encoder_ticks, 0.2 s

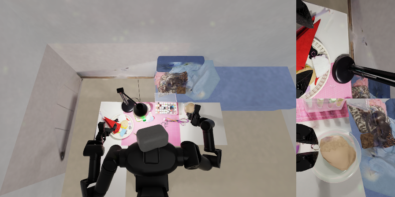R joints 17 -38 -22 -119 -92 69 -53, 354 -405 84, 43 -10 -90, -25 -97 -1, 15. L joints 55 22 43 -152 42 55 -9, 274 370 160, 69 -10 -71, -14 -99 0, 91. Camera 80 8 1394, 32 0 -95, -2 -100 -1
2240,1612,1802,693,999,2832,1449,15,2679,2298,2542,323,2524,2675,1946,91

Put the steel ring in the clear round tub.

2233,1545,1825,749,1095,2847,1615,0,2679,2298,2542,323,2524,2675,1946,91
